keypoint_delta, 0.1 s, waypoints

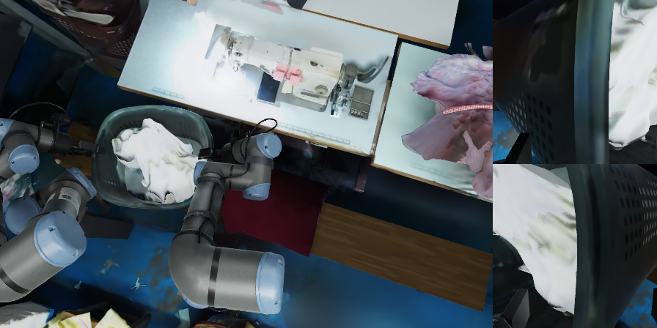R -127 1307 285, -64 77 3, 76 64 -4, 88. L -520 1316 309, 64 77 -4, 77 -64 -5, 87. Camera 2155, 0 98 20, 100 0 0

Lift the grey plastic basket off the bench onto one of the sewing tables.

R496501499499501499499501500 L501502501500499498501500498
